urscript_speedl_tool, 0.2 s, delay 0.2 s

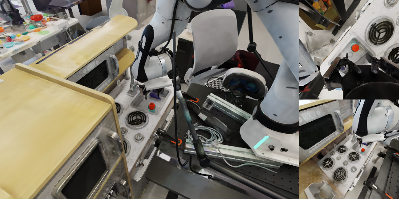R 13 693 743, 0 100 0, -96 0 -28, 70. Camera 769, 0 69 72, 100 0 0

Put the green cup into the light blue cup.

speedl(in_tool([0.001, 0.002, 0.113, 0.00, 0.00, 0.00]), a=5)
rq_move(53)
